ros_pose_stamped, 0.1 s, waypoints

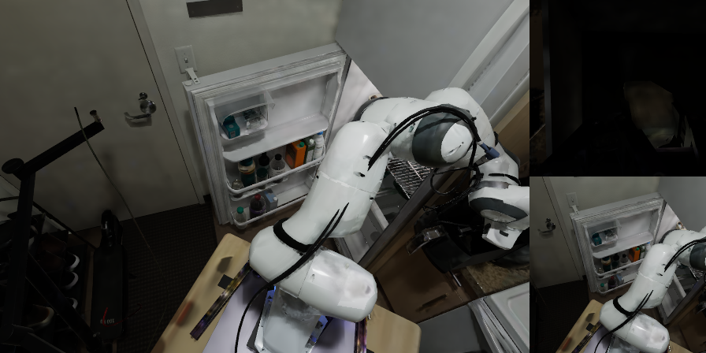R 458 -413 100, 21 10 -97, 64 -77 5, 38. Camera -197 1 950, 54 26 -80, 44 -90 0
pose: {position: {x: 0.4576, y: -0.4135, z: 0.1004}, orientation: {x: -0.933, y: -0.339, z: -0.117, w: 0.013}}
gripper: {position: 0.0382}

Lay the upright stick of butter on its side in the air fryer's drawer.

pose: {position: {x: 0.4648, y: -0.4145, z: 0.0861}, orientation: {x: -0.935, y: -0.331, z: -0.129, w: 0.020}}
gripper: {position: 0.0478}
